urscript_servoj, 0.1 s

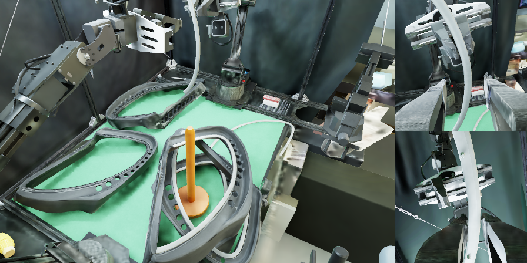R joints 7 -20 -3 -9 31 -159, -47 -15 537, -5 98 -17, -98 -2 20, 11. L joints -2 -30 7 -12 24 12, -35 71 540, -13 -99 -2, -99 13 -2, 33. Camera -335 523 723, 34 -65 -68, -89 -47 1
servoj([0.1280, -0.3483, -0.0532, -0.1655, 0.5491, -2.7682]) # right
rq_move(219) # right
servoj([-0.0348, -0.5163, 0.1235, -0.2102, 0.4141, 0.2054]) # left
rq_move(144) # left

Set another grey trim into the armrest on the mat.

servoj([0.0938, -0.3077, -0.0913, -0.1307, 0.4674, -2.8318]) # right
rq_move(255) # right
servoj([-0.0348, -0.5161, 0.1229, -0.2120, 0.4141, 0.2092]) # left
rq_move(147) # left
